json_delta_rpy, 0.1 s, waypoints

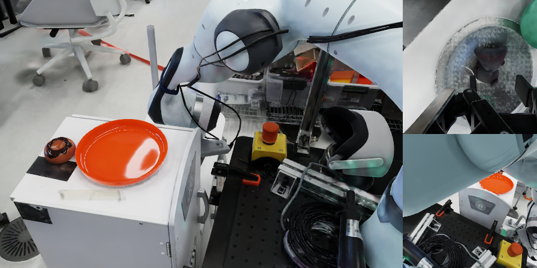R 520 -275 -344, 15 35 -92, 58 72 37, 52. Camera 231 461 555, 21 -72 -66, -96 -28 0

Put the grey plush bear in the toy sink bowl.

{"arm": {"position": {"x": -17.4, "y": -2.2, "z": 46.2}, "rotation": {"roll": 2.0, "pitch": 0.2, "yaw": 1.3}, "grip": 0.63}}
